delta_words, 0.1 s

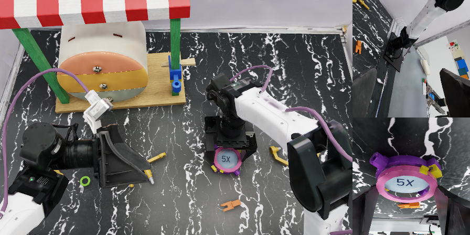R 145 824 290, 1 100 -10, 100 0 2, 79. L -68 603 186, 100 0 6, 3 -86 -50, 89. Camera 853, 0 90 44, 100 0 0

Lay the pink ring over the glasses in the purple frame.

R left 2 down 4 tipaway 3 close 41 L right 0 tipaway 0
